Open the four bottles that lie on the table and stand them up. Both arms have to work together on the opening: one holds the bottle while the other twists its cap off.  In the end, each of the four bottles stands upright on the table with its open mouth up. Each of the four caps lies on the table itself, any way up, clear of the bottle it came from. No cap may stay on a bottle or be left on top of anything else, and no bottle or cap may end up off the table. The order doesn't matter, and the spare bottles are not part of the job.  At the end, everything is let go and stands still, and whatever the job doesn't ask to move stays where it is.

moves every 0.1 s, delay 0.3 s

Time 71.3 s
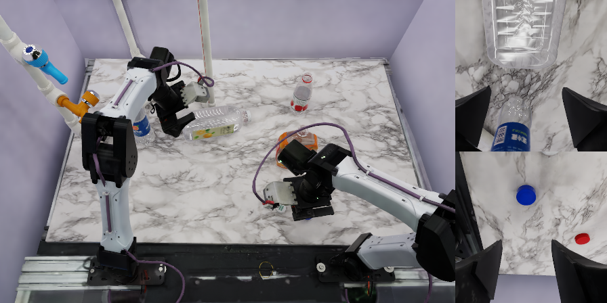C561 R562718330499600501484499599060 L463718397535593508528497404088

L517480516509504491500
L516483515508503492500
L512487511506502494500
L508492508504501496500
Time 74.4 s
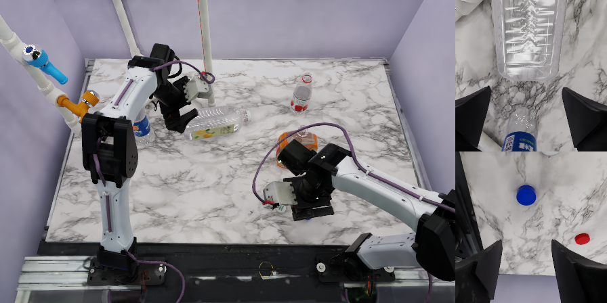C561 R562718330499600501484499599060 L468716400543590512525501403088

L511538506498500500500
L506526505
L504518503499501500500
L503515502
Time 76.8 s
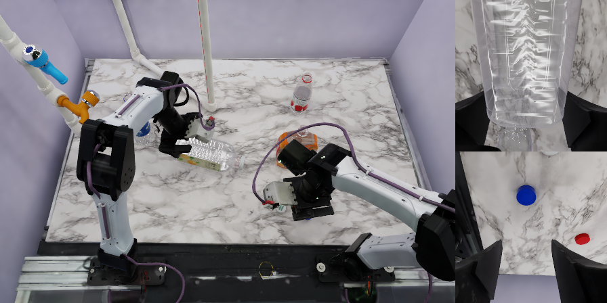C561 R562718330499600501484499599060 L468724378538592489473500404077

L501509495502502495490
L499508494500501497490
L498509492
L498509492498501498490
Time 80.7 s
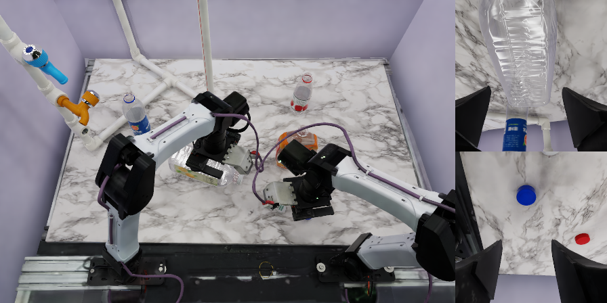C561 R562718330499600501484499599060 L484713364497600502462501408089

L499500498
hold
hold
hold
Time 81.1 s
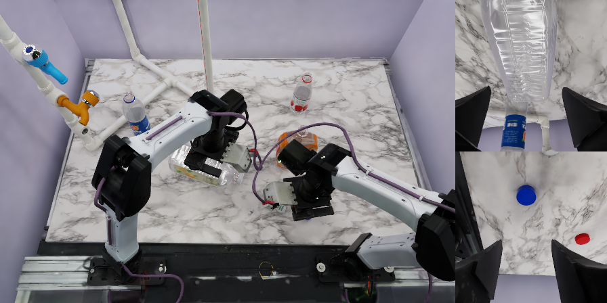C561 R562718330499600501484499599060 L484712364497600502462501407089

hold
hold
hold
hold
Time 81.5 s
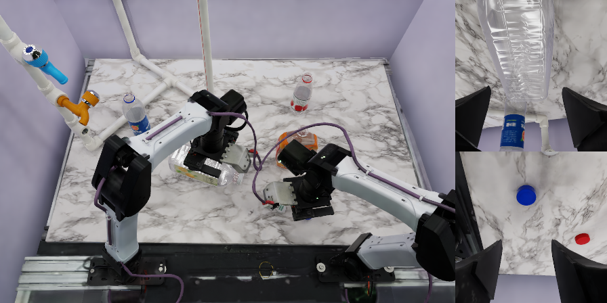C561 R562718330499600501484499599060 L484712364497600502462500407089

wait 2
L505510505502497499500
L509519510503495497500
L510534511503494497500
L508549510502495498500
L502559504499497500500
L499560501498498501500
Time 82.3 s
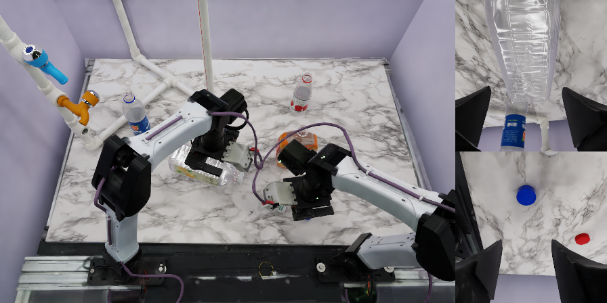C561 R562718330499600501484499599060 L485712366500600505465505407089

L498546500499499501500
L498534500499499501500
L498522499
L497517498
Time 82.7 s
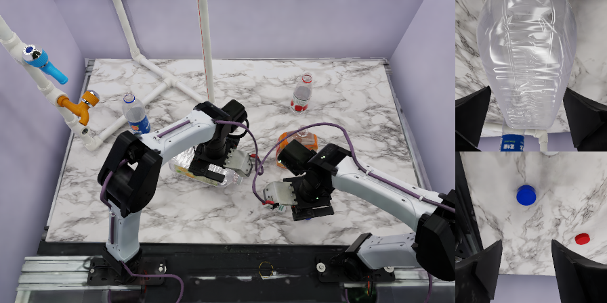C561 R562718330499600501484499599060 L485725366498600503466502406089

L496515496
L496514496
L496513497498499502460
L496513497498499502460
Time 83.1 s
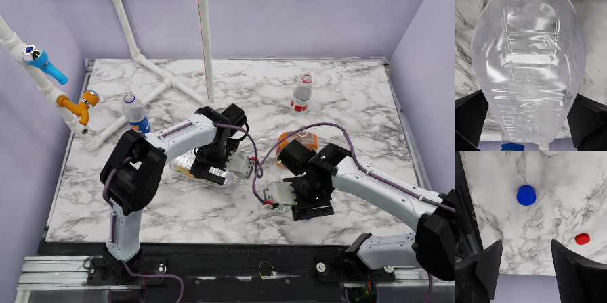C561 R562718330499600501484499599060 L485729366498600504466503406089

L496513496498499502460
L496513496498499502460
R499500499500502501500 L495512495497499502460
R499500498499503501500 L493511493497499503490
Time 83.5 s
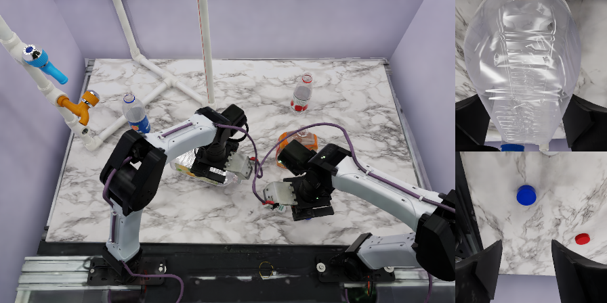C561 R562718330499600501484499599060 L485729366499600504466503406077

R492491500499514505510 L494504493497499503490
R484481502499523509510 L495496494497498502490
R465461512500539518508 L503481501504495494490
R449442522501551526500 L511466508510491486490
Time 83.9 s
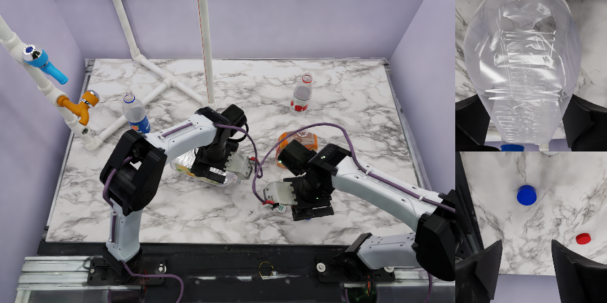C561 R562718330499600501486499599062 L485729366499600504466503406077

R439432531500558532500 L519453516522487471490
R437430533497560535500 L528440523533483457490
R437433533492558538500 L530435523539483448490
R435433536489557541500 L534432527541484443490
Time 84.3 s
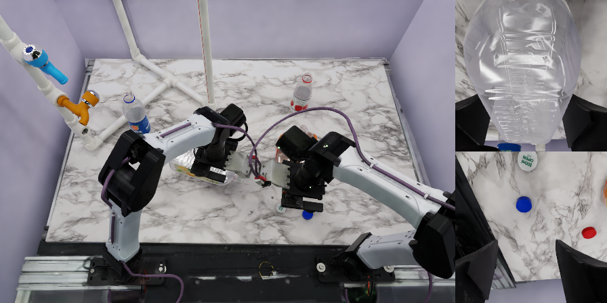C561 R553708333485599505518498598070 L485727366501600506471506404077

R433433541488553544500 L535435527541488442490
R431431546488550546500 L533435526540491442490
R434444546491540542500 L529440522538494446490
R439455545493532537500 L525440519536497450490
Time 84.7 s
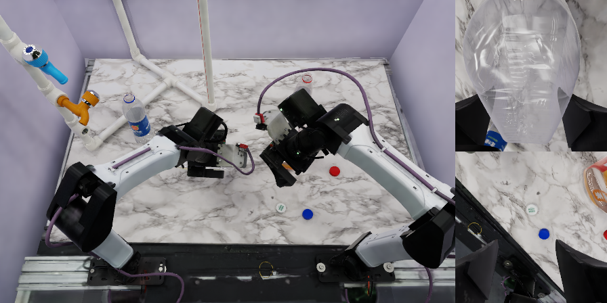C561 R536690342460590516565516574070 L487716367535585539497542409077

R454476535497519525500 L519453514528499463490
R466489526501509515500 L514465509521500474490
R478490518504503509500 L513465508516501482490
R485488513505501507500 L512465508513502486490
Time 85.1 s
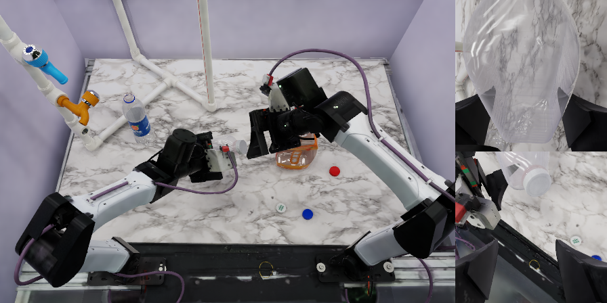C561 R520680352442578525579546541070 L489713368558554561526559423077

R489488510506500506500 L511465508511502489490
R491487509506500506500 L510468507510502491490
R491487509506500505500 L509471506509502492490
R492488508505500505500 L508472505508502492490
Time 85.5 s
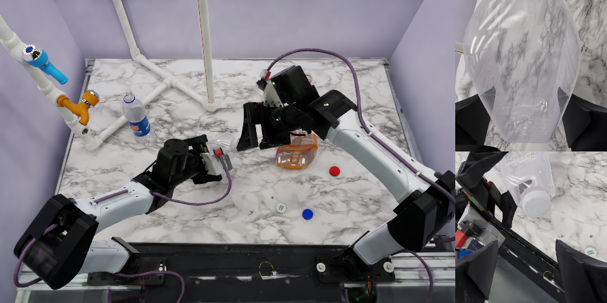C561 R515681356440575527579551535070 L490712369562542566534561429077

R493489507505500504500 L508475505508502493490
R495491506504500504500 L506480504506501495490
R497492504503500503500 L503488503504501497490
R498494502 L502495502
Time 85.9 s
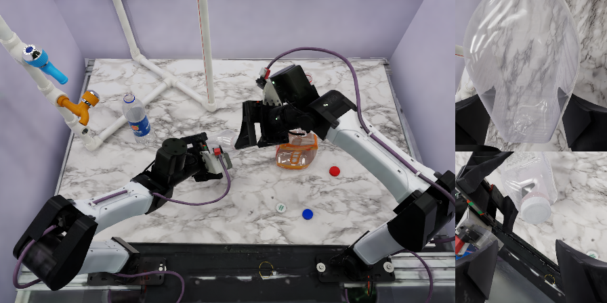C561 R514680357438573528578552536070 L491708370565537567536562431077

R500496500 L501498501
R501497499
R501497499
R501497499
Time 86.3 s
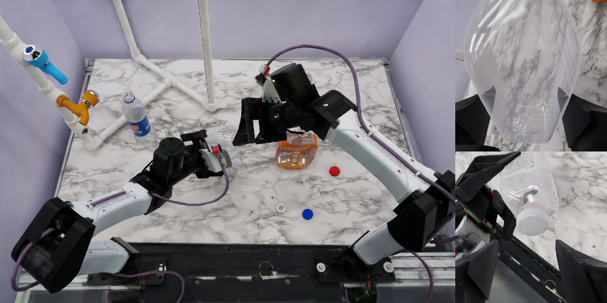C561 R513679358436571531577553537070 L492704370567531568538564433077

R501497499
R501498499
R501498499
R501498499
R501498499
R501498499
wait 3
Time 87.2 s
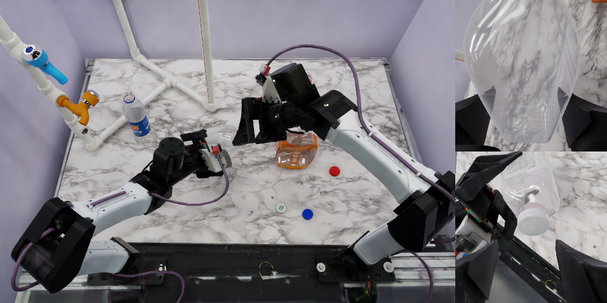C561 R513678358436570531576553537070 L492704370567531567538564433077

hold
R499504505500499501500
R497508509501498503500
R493514512501498503500
R490520513500499502500
R492526511
R493529509497500498500
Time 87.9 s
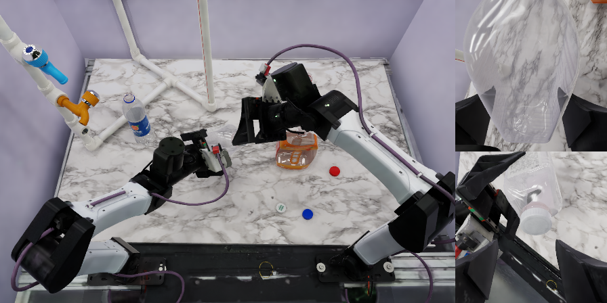C561 R512677358433568530574555539070 L492704370567531568538564433077

R495526507497500497500
R496522505497500497500
R498519505498500497500
R499517504498500498500
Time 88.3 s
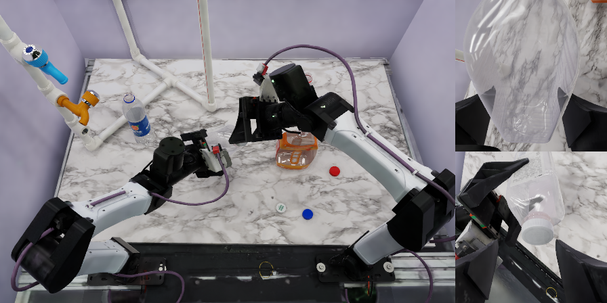C561 R510679360432567531573555540070 L492704370567531567538564433077

R499517504498500498500
R499518504498500497500
R499517503497500497500
R500512502
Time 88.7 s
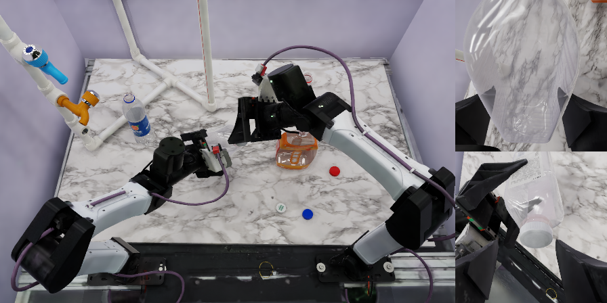C561 R510680360433567531573555540070 L492704370567531567538564433077

R501506501
hold
hold
R501498500
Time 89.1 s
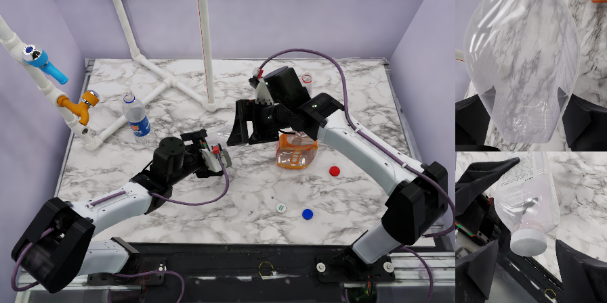C561 R509685361434570529574555538070 L492704370567531567538564433077

R501497500
R501497500
R500498500
R501497500
R501498500
R501498500
R500498500
R501499500503498499460
R503499501506496498460
R504500503520481491460
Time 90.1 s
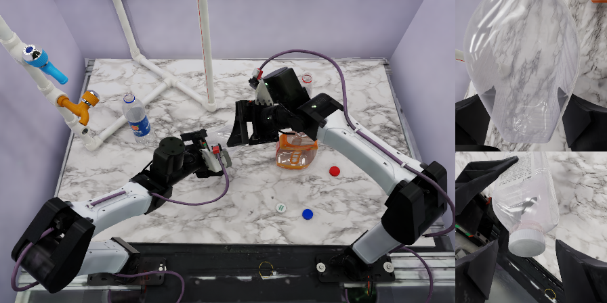C561 R509685361434570528575555538070 L492704370567531567538564433077

R505500504534467485462
R505498506547454479462
R505496507556446475462
R504492507560442473490
